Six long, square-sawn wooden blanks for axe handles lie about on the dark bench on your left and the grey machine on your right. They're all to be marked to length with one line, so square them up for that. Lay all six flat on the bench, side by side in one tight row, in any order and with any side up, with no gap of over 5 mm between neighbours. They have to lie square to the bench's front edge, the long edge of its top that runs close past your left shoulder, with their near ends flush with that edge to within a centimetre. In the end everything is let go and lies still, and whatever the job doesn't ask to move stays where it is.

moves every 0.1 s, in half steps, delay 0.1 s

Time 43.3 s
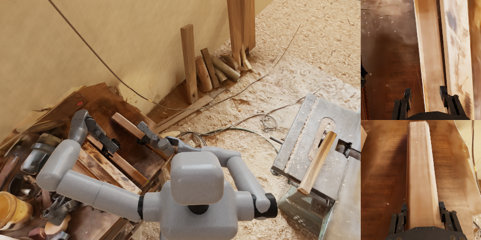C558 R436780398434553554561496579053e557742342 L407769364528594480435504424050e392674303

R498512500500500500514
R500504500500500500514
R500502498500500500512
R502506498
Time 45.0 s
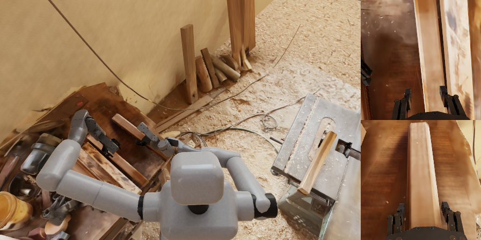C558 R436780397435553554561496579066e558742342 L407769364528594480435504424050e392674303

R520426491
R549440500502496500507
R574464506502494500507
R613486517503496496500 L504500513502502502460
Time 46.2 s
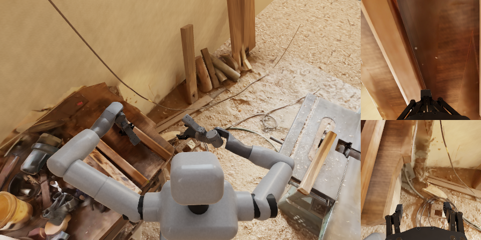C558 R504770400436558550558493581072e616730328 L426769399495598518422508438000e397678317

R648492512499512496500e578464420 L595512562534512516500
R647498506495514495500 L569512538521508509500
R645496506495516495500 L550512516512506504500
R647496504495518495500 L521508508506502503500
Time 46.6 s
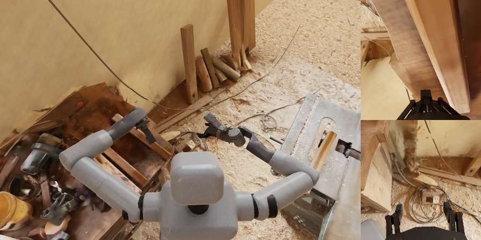C558 R534769402443562554565494576072e630720312 L440770409487592537417511445000e397688323

R648496502495520495500 L511506498
R648496500493524495500
R646496498491526494500
R647496496491530492500
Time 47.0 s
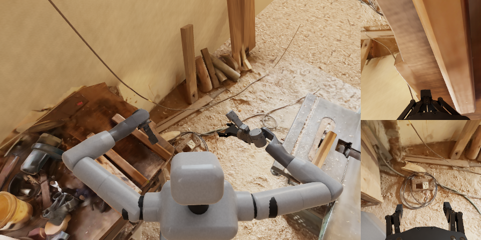C558 R564769401454567558576496564072e638708298 L441771409488592537417511445000e397691324

R649496496491534492500
R648498490489536494500
R650498486489536494500
R651498482493538495500
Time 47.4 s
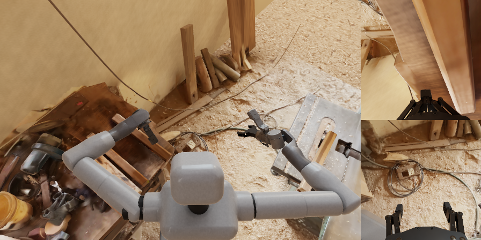C558 R594768398472574562590497544072e640697286 L441771409488592537417511446000e397691324

R650500478493540495500
R647502471492540497500e492438464
R647502467496540497500e489436470
R649506460497540495500
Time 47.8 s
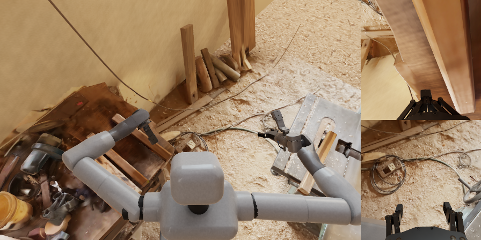C558 R624768393492576564599497516072e639687277 L441771409488592537417511445000e397691324

R645506455496542497500
R644502453498544498500
R642502450500544498500
R639504446502544500500
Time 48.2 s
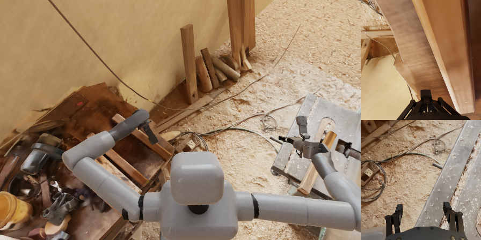C558 R653769383512577562599497484072e636679272 L441771409488592537417511445000e397691324

R639502444504544501500
R637502442506544499500
R634502439506544499500
R613502444506538499500
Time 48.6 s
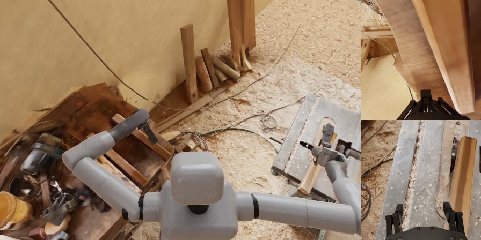C558 R680770371531576558589499454072e635677270 L441771409488592537417511445000e397691324

R597500453506532499500
R564500468504522501500
R540498480502514498500
R517498495502506498500
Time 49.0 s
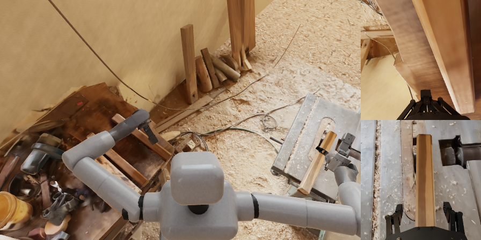C558 R694771363541574553579500439072e635677269 L441771409488592537417511445000e397691324

R506498501
R501498504
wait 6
R495510495505500497500 L500514502
R489518490509502493500 L500528502
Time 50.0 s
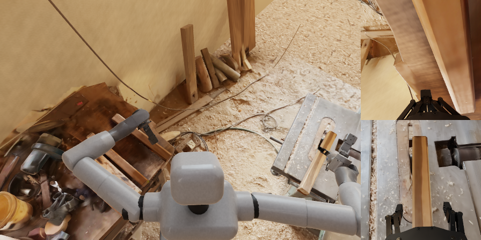C558 R695770364543572555579501438072e635677269 L441772409487592537417511445000e397692325

R474546473516502486500 L496550497
R467564464526502480500 L493564495
R467582466516500486500 L475548469
R475584478507500493500 L460524447
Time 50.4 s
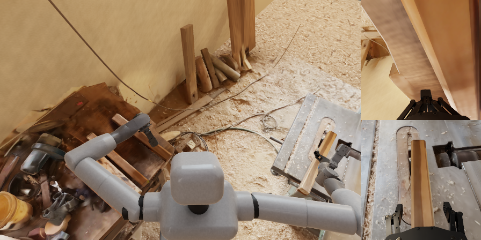C558 R691781359552556564577501437072e636680271 L439782407487592537417511445000e396695323

R491560492 L457508442e467486442
R497544495 L455508438e469484440
R502518498498500500460 L454508436
R501508496498500500460 L455506438
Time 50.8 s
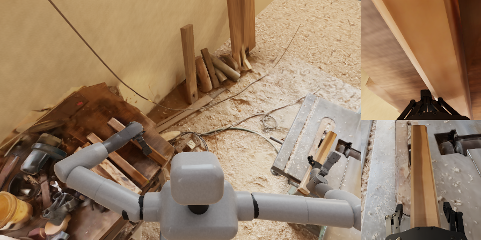C558 R690789358553555565577501437060e638685275 L430783396487592538417511445000e389695311

R500504498498500500460 L458506436
R498504498500500500460 L456508436
R498504498500500500460 L459508439
R498504498498500502460 L459506441
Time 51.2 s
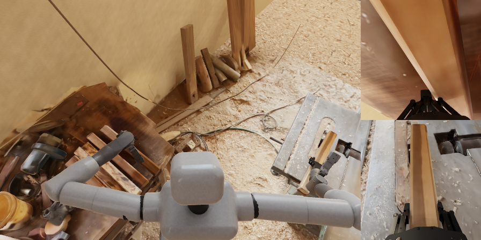C558 R690789358553554565577501436046e638686275 L420783384487592538417511446000e384699295

R498504498 L470506450
R498502498 L478506464
R498496498 L484506475
R498488498 L485504477
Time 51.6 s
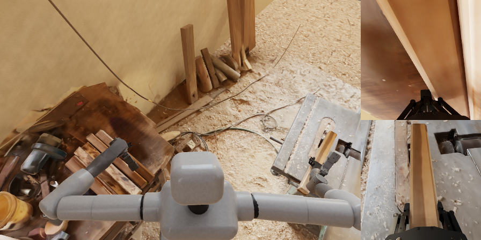C558 R690789358553555565577501437046e638685274 L415784377488592538417511445000e383703284

R500468498 L494494487
R502450502 L501482496
R505450509 L502452498
R504460511505498497490 L502426498
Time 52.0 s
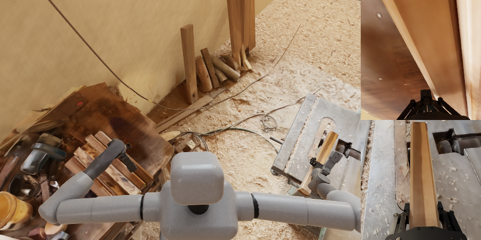C558 R690784357552557563577500436046e637682272 L414780375487593536417510445000e383705280

R503476509 L490422488499500504500
R503482509 L478430472496500510500
R502486511 L482454475497500508500
R502486511 L488474484499502506500
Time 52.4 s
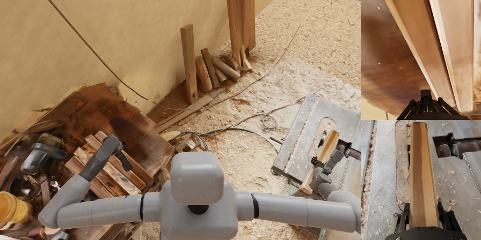C558 R690783357552557564577500437046e636680271 L411767370482593533417504444000e383706277

R503486509 L495490491
R503486509 L501500494
R503488507
R501492504
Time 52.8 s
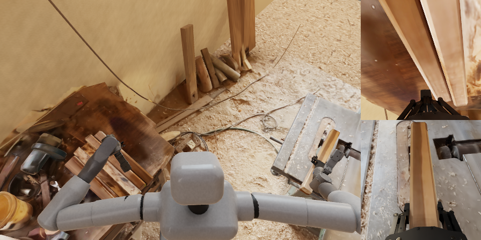C558 R690781358552556564578500437046e636680271 L410765369481592533417503445000e383706275

R502496502
hold
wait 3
R489498506
R476496512500498500490
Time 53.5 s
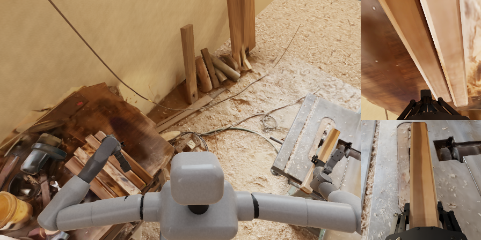C558 R690781358553555564577500437046e636680271 L410765369481593533417503445000e383706275

R445494527502492502490
R423492538502488502490
R392488551502484502490
R375486558500482502490
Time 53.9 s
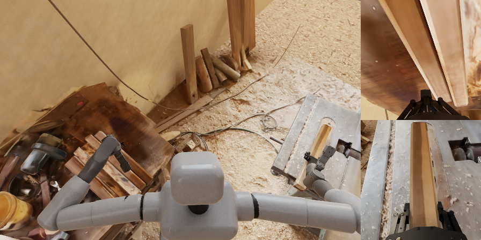C558 R675779366548555569582501443046e636680271 L410765369481593533417503445000e383706275

R362486560500478502490
R358488560502478502490
R357490558501478504490
R357490558499476504490e509522530
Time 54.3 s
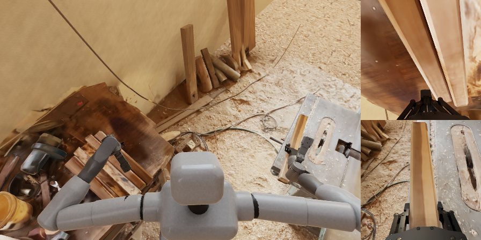C558 R648776378537555575589502455046e637683274 L410765369481593533417503445000e383706275

R357486556502476502490e510528536
R354488549502476502490
R351494544500474502490
R351490544500474502490
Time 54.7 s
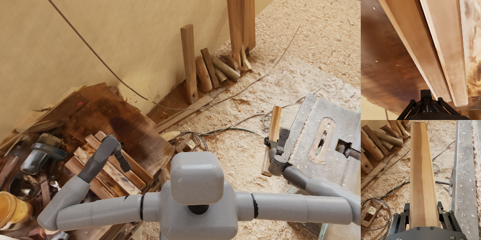C558 R620773388523555580596502471046e639691281 L410765369481593533417503445000e383706275

R351486542502474502490
R347484542502472502490
R348484536502472502490
R347482534504470503490
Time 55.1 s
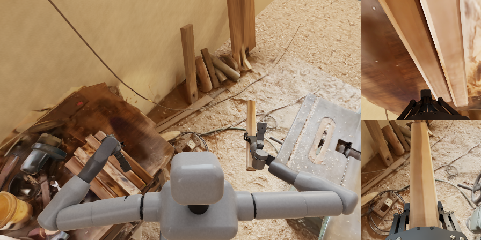C558 R591771397508555583599502489046e639705291 L410765369481593533417503445000e383706275

R346484527504470503490
R346486521502470500490e468594562
R345488515502468500490e458594560
R346492509502470502490
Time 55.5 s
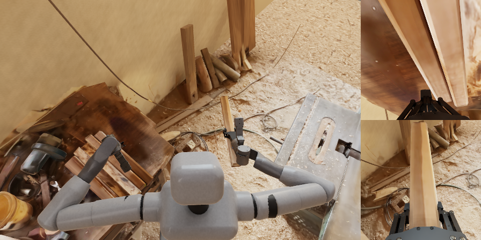C558 R560768402490553584599502511046e633722304 L410765369481593533417503445000e383706275

R347496503500468500490
R345490503502468500490
R348492501502468498490
R346494499502468498490e417560559
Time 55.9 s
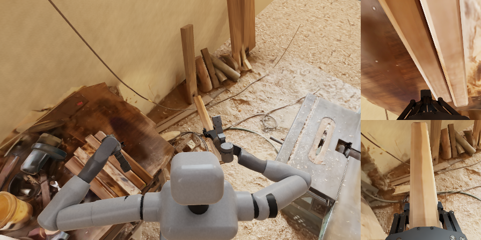C558 R529768403472553580595501532046e620735317 L410765369481593533417503445000e383706275

R346496497502470498490e410556556
R347498495502472500490
R347500493502470500490
R347500493502470498490
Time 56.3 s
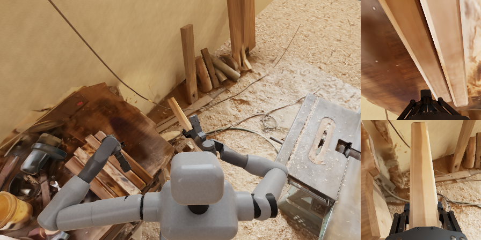C558 R499768403456552573586500551046e602744329 L410765369481593533417503445000e383706275

R347504493503472496490e395518546
R347504491502472498490e390514539
R348508487500474498490
R350506489501474496490
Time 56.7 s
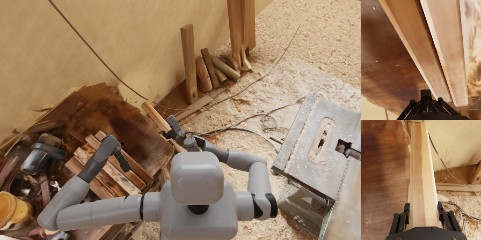C558 R469769402444552564575498566046e582745338 L410765369481593533417503445000e383706275

R354506488501476496490
R362506489503478496490
R389516486502482498490
R417522484502488498490
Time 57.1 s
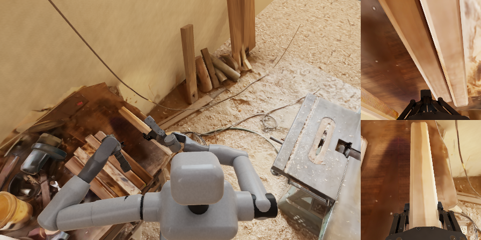C558 R441772400435553555563497577046e563741343 L410765369481593533417503445000e383706275

R454530486500494498490
R474526484
R488516488
R492506489
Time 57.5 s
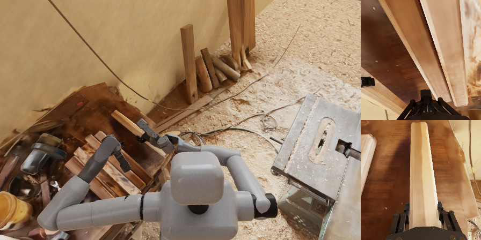C558 R436777399435553554562496578046e557740343 L410765369481593533417503445000e383706275

R491498490
R493498491
R493498491
R493498491
R493498491
R495500493
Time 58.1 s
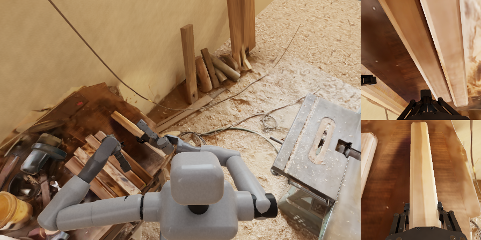C558 R435777398435553554561496579046e556740343 L410765369481593533417503445000e383706275

hold
hold
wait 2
R505508497
R509516495
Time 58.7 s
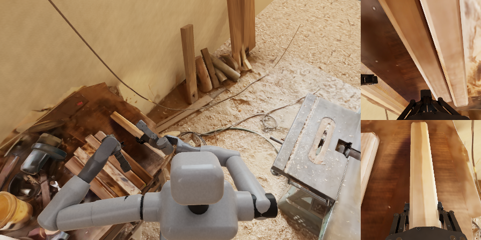C558 R435777397434553554561496579046e556741342 L410765369481593533417503445000e383706275

R511522496
R509522497
R504514499500500500516
R504506501500500500516
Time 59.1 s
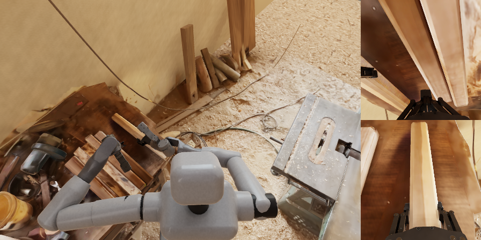C558 R436780397434553554561496579047e557742342 L410765369481593533417503445000e383706275

R504504503500500498514
R506508501
R506510503
R506510501
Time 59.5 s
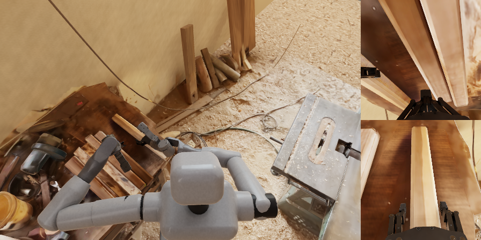C558 R436780397434552554561496579061e557742342 L410765369481593533417503445000e383706275

R504508501
R504506501
R504506501
R502504500
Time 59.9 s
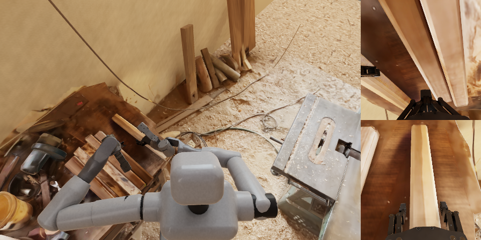C558 R436780397434553554561495579061e558742342 L410765369481593533417503445000e383706275

hold
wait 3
R502488498
R503474496
R508440491
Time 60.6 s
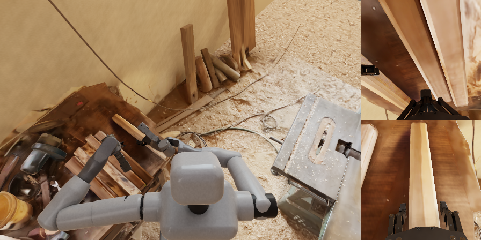C558 R437779396435554554561495579061e559742342 L410765369481593533417503445000e383706275

R514418488
R543428495501502504512 L507500509
R572450504501504504512 L513500518
R606476509500508502508 L531502544500500498500
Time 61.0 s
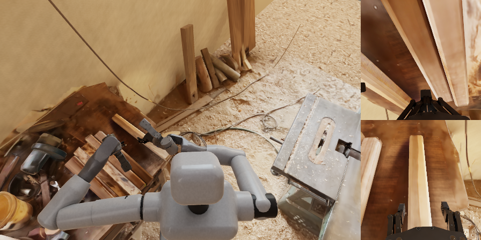C558 R446767395435553555563495578071e568741343 L412765371481592533417503445000e383704280

R624484510500510502500 L546504562503500496500
R634490514500510500500 L562506581
R634488514502510500500 L570512593501500496500
R634486514502510502500e606510448 L575514599503502496500
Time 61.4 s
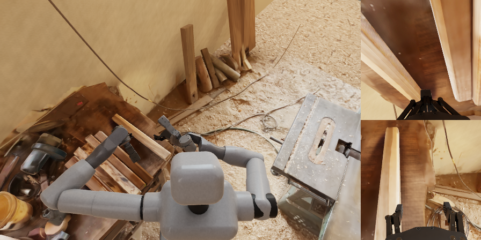C558 R473764398440553560568495573072e588742338 L424766387485592535417507445000e386698298

R634488512500510502500e601506440 L571516599503500496500
R620490512500510502500 L563518585e551456600
R602490509500510502500 L553516574502500498500e549462581
R568492505500506502500 L528508551
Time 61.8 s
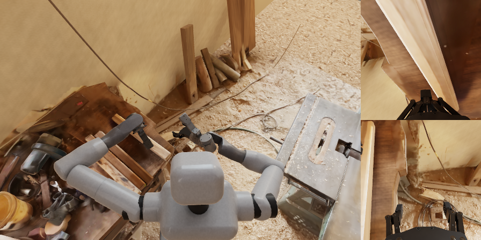C558 R497762401443553564573496568072e606741330 L438770404487592537417510445000e393691318

R542494503 L517506531500500498500
R518496501 L508506513
R506496501 L503500505
R498496500
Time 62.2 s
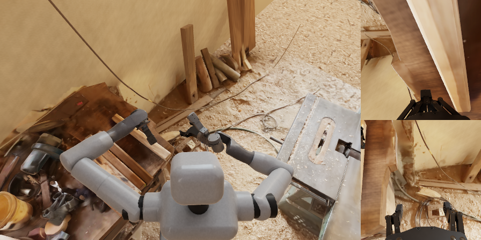C558 R503762401444553564574496568072e612739326 L440770408488592537417511445000e397689323

R498496500
R498496500
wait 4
L500510500
L502522500
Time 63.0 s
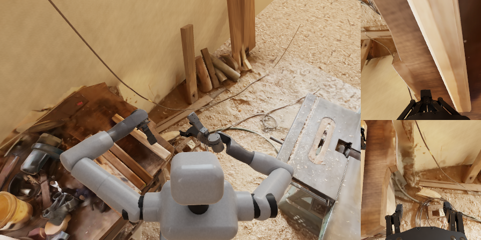C558 R503762401444552564574496568072e612739326 L440771408489592537417511445000e397690323

L501544496
L500560490
L485548469
L471528453
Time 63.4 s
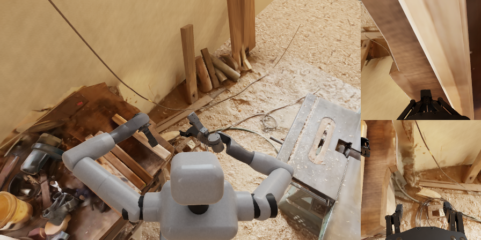C558 R503762401444552564574496568072e612739326 L440779406488592537417511446000e396692322

L460512449
L458506445
L457506442
L457508442
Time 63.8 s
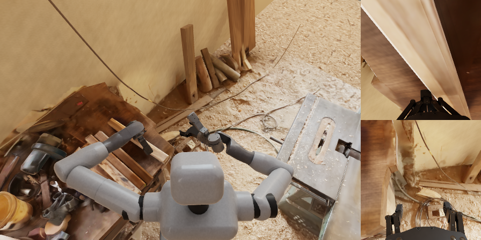C558 R503762401444552564574496568072e612739326 L432781396488592537417512446000e390694312

L460508447e476506437
L462508447e480508438
L470504461
L479504470
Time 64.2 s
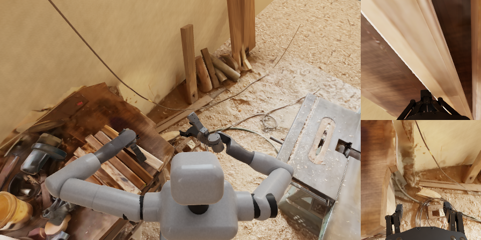C558 R503762401444552564574496568072e612739326 L425782386488592537417511445000e386696300

L485502479
L485504481
L492502489
L495504493
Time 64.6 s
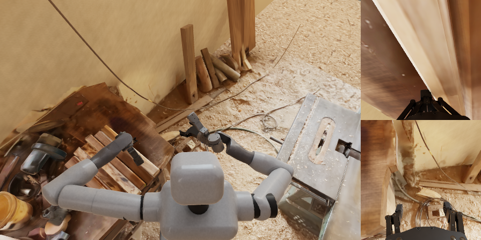C558 R503762401444552564574496568072e612739326 L423781384489592537417512446000e384698295

L497504493
L497504495
L497506495
L497506495
L497504495
L497504495
L497504495
L497504495
L497504495
L497504495
L497504495
L500494498
L506484501
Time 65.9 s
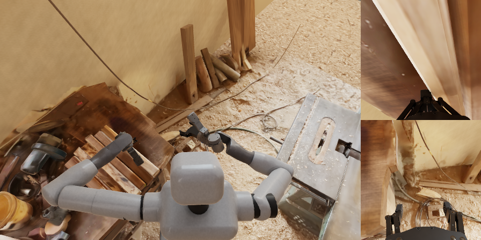C558 R503762401444552564574496568072e612739326 L423781383488592537417512445000e384698295

L520464503
L531446507
L553430499497500491536
L572422483493500483536
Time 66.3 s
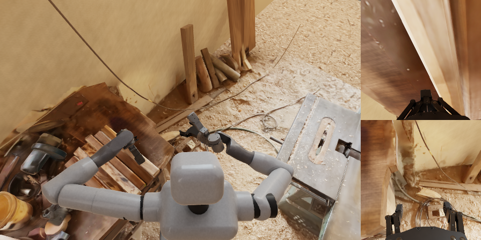C558 R503762401444552564574496568072e612739326 L428773381490594532418511443009e385696297

L583424465487498480527
L590432448482496477508
L589454429476494474500
L583476416472492473500e504476501
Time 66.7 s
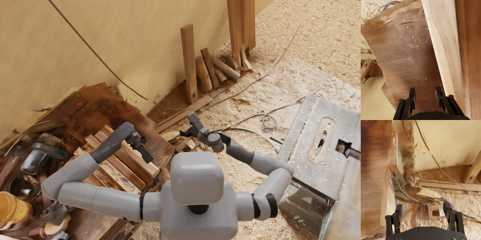C558 R503762401444552564574496568072e612739326 L446761368506599516423515438035e385693298

L570502404468490474500e501484494
L559518402465490476500
L553536397463488476500
L547548396463488478500
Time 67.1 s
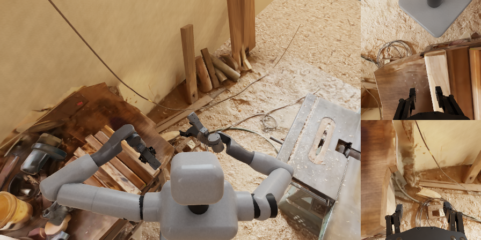C558 R503762401444552564574496568072e612739326 L460765347525597491431511428035e385692296

L535552409467490480500
L527552423472492483500
L520556455484494489500
L511562480493498495500
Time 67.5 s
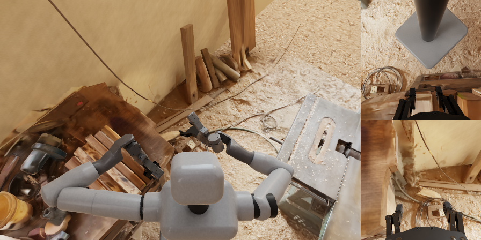C558 R503762401444552564574496568072e612739326 L466776332537590475437504423035e384696294

L503550494
L502534498e506482523
L501516504e506482515
L499504506
